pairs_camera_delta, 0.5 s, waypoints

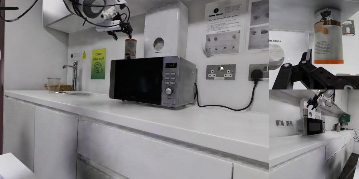R -64 -294 892, 31 50 81, -92 -7 40, 88. Camera 115, 5 -100 -4

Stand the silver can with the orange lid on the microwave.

position x=+1 y=-5 z=-6 rotation rx=+0.4 ry=+0.5 rz=-1.2 grip=-1
